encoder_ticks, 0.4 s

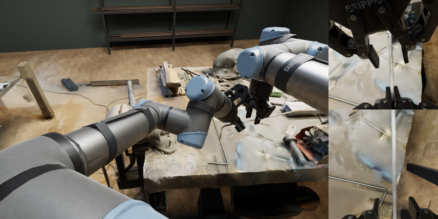R joints -81 -90 -94 -94 90 91, 471 -371 245, -13 -2 -99, -98 -13 13, 44. L joints -124 -111 -93 -29 63 42, 464 -314 235, 19 -69 -70, -98 -13 -13, 7. Camera 5 60 712, 77 -13 -62, -17 -99 0
1126,1024,982,982,3075,3081,44,636,787,988,1722,2760,2520,7

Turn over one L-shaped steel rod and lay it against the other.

1125,828,1209,662,3078,3079,45,576,787,902,1980,2942,2623,0
